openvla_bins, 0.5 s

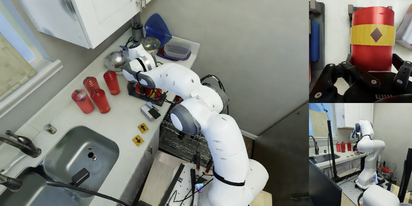R -41 -80 1054, 18 64 74, -40 74 -54, 88. Camera 878, 0 -56 -83

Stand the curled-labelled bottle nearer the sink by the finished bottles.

128 129 129 128 128 128 255
